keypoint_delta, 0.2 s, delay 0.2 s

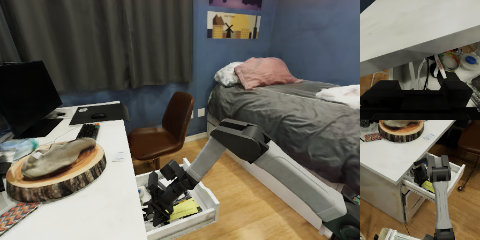R -102 615 472, -75 63 -20, -11 18 98, 36. Camera 497, -1 39 92, 100 2 0

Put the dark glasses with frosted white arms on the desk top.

R489502505495498509497495501
